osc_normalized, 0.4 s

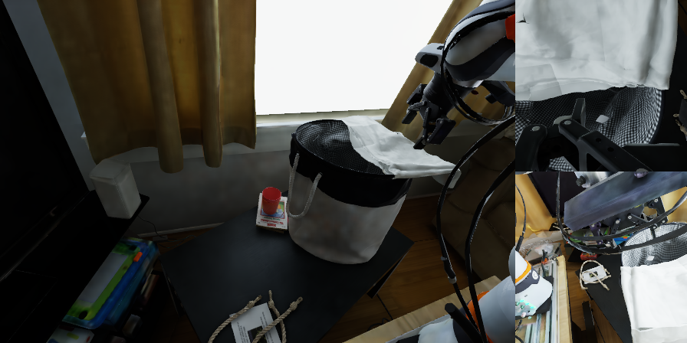R 408 -116 559, 25 -4 -97, -94 25 -25, 88. Camera -39 409 859, 75 -22 -62, -23 -97 6

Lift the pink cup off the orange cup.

[0.140, 0.268, -0.027, 0.023, -0.053, -0.088, -0.99]
